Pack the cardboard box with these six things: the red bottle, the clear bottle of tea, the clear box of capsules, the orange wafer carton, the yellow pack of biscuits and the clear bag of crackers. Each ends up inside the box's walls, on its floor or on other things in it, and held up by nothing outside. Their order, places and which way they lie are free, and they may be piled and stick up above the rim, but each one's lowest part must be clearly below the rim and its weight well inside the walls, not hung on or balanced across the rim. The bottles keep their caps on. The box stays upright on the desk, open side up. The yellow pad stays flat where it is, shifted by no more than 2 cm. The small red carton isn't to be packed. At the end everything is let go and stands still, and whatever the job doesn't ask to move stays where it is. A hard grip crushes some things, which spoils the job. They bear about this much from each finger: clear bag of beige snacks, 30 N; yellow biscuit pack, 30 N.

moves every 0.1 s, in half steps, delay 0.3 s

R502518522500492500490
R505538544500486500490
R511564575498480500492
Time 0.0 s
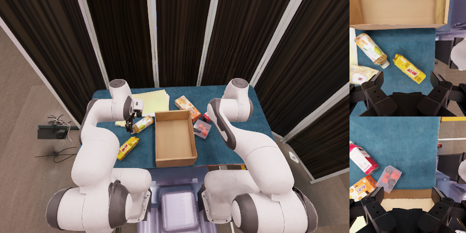C558 R568723382500600502504502400085e571641264 L443729379502600496505496400085e445641264

R512572587498474500500
R514572593500472500500
R512574593500470500500
R514574593498470500500
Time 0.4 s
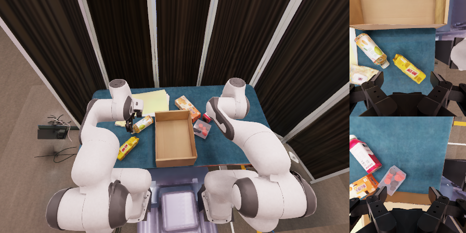C558 R570734395500600502518502402075e571637278 L443729379502600496505496400085e445641264

R511574595498472500500
R511574595500472500500
R510574591500472500500
R512572589498472500500
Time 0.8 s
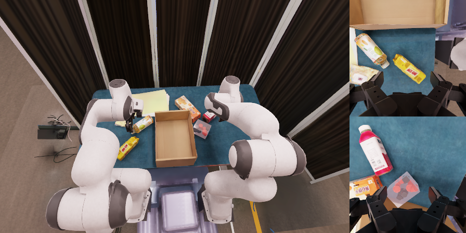C558 R573750413500600501539501408075e571634305 L443729379502600496505496400085e445641264

R512570589498472500500
R511560579500478500500
R509554567500482500500
R505540550500484500500
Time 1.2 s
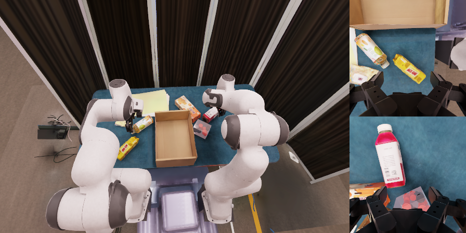C558 R575765431500600500558500419075e570640329 L443729379502600496505496400085e445641264

R503532544500486502500
R502516522500494502500
R501504508
hold
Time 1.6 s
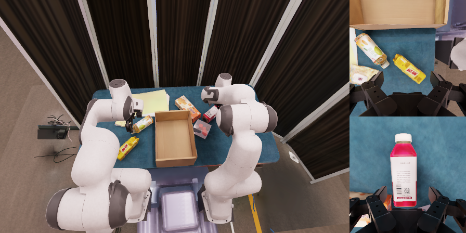C558 R576774442500600500568500426075e570646342 L443729379502600496505496400085e445641264

hold
hold
hold
hold
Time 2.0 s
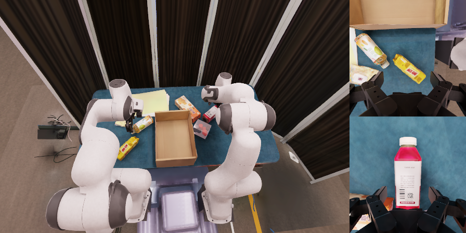C558 R576775444500600500568500426075e570648345 L443729379502600496505496400085e445641264

hold
R500520502
R502540502
R502558506
R502560506
R500550506
R500546504
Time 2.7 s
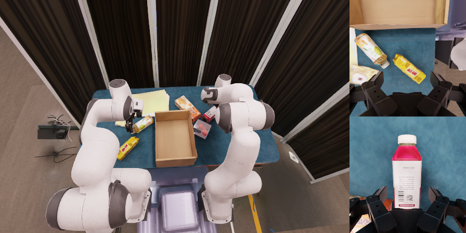C558 R577782443500600499568500426075e570650348 L443729379502600496505496400085e445641264

R500538504
R500532504
R500514504500498500460
R500502504500498500460
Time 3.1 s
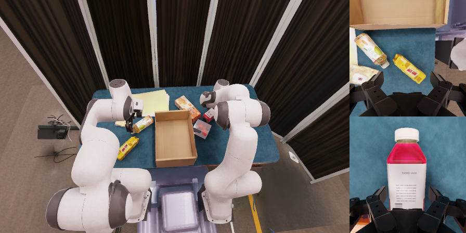C558 R577791443500600500568500426075e570654353 L443729379502600496505496400085e445641264

R500496504500498500460
R500498502500500500460
R502500500500500500460
R500500500500500500460
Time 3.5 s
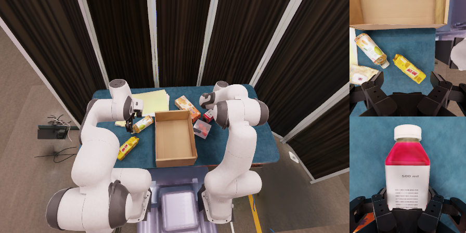C558 R576793444500600500568500427059e570655355 L443729379502600496505496400085e445641264

R500500500500500500460
hold
R504474500
R506450498
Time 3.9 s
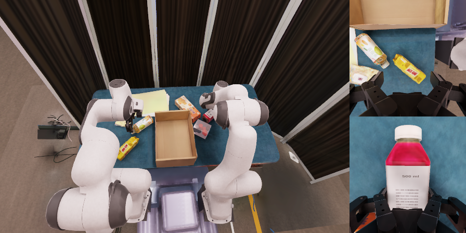C558 R576793444500600500568500427059e570654353 L443729379502600496505496400085e445641264

R510404497
R511380493
R507370486
R501374482500502500490
R484380471500508500490
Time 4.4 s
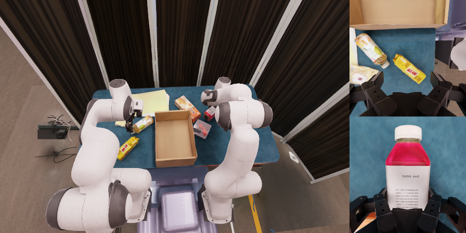C558 R578777443500600500568500427059e570649346 L443729379502600496505496400085e445641264

R470382464500510498490
R445396450500514498490
R430410443500518500490
R414438434500520500490
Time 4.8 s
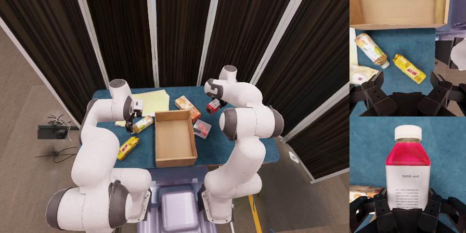C558 R576752438500600500565500424059e570640330 L443729379502600496505496400085e445641264

R409454430500522500490
R401474427500524500490
R399484429502526500490
R397492431502524500490
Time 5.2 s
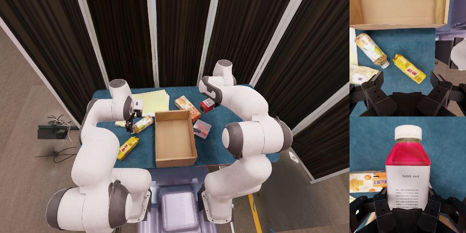C558 R559738426500600499553499415059e569635314 L443729379502600496505496400085e445641264

R395496431502524500490
R395498431502526500490
R396496433502524500490
R397500431502524502490
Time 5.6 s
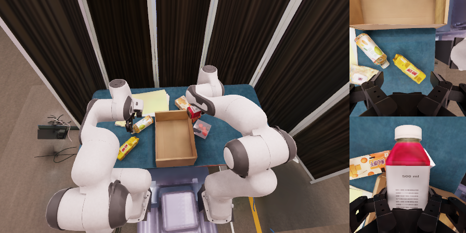C558 R538736410501600499536499407059e567633302 L443729379502600496505496400085e445641264

R396506433502524502490
R408540440502522500490
R419568448502518500490
R450604470500512502490
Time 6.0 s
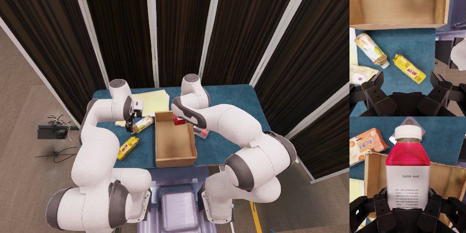C558 R516737396501600499519499402059e565633297 L443729379502600496505496400085e445641264

R471616488500506502490
R492620503
R496618506
R496604506
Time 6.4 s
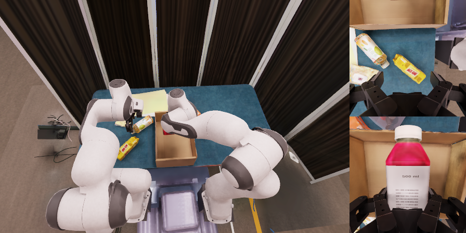C558 R505757387501600499510498401059e561634303 L443729379502600496505496400085e445641264

R498594506
R497574508
R498564506
R498546506
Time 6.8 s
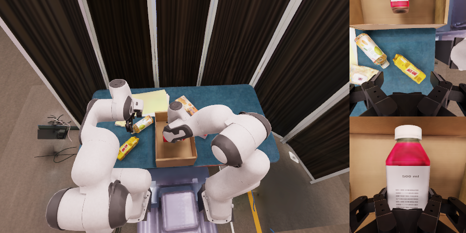C558 R504780387501600499510498401059e556638320 L443729379502600496505496400085e445641264

R496534506
R496512506
R498500504
R498498504
